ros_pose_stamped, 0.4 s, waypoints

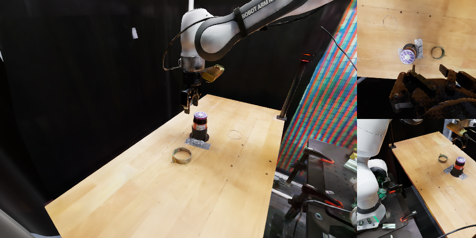R 672 188 194, -1 -1 -100, -18 98 0, 81. Camera 351 655 486, 56 -65 -52, -77 -64 -1
pose: {position: {x: 0.6721, y: 0.1883, z: 0.1941}, orientation: {x: 0.089, y: -0.996, z: 0.003, w: 0.007}}
gripper: {position: 0.0810}

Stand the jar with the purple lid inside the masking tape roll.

pose: {position: {x: 0.6647, y: 0.1368, z: 0.1909}, orientation: {x: 0.087, y: -0.996, z: 0.001, w: -0.001}}
gripper: {position: 0.0852}
